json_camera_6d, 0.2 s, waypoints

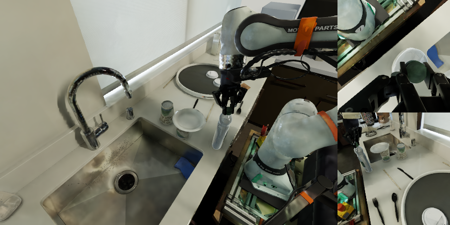R 236 -6 643, 7 91 41, -97 16 -17, 28. Camera 824, 0 -73 -68
{"arm": {"position": [0.236, -0.006, 0.643], "rotation": [0.225, 0.390, -0.893, -0.972, 0.160, -0.175], "gripper": 0.028}}

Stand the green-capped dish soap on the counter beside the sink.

{"arm": {"position": [0.236, -0.006, 0.645], "rotation": [0.229, 0.406, -0.884, -0.970, 0.170, -0.173], "gripper": 0.000}}
